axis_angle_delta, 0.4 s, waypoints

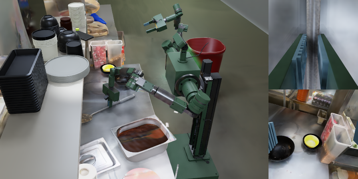R 181 -475 440, 93 0 -36, 11 -96 27, 86. L 515 -29 20, 11 7 -99, 54 -84 0, 12. Camera 500 1560 1243, -9 -82 -56, -99 11 0

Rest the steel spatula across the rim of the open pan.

right position: 0.0 0.0 0.0; rotation: -0.17 -0.16 -0.97 0.1
left position: -0.2 0.0 1.0; rotation: 0.97 0.23 -0.01 0.3; gripper: 0.0
